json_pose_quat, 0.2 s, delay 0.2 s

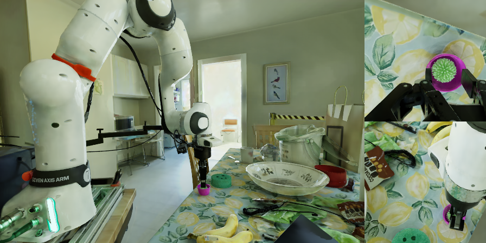R 409 292 51, 0 0 -100, 16 99 0, 44. Camera 278 -486 375, 6 100 -7, 100 -6 -3
{"arm": {"position": [0.409, 0.292, 0.051], "rotation": [0.000, 0.082, 0.997, -0.001], "gripper": 0.044}}

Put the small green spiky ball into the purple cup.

{"arm": {"position": [0.409, 0.292, 0.117], "rotation": [0.000, 0.081, 0.997, -0.001], "gripper": 0.084}}
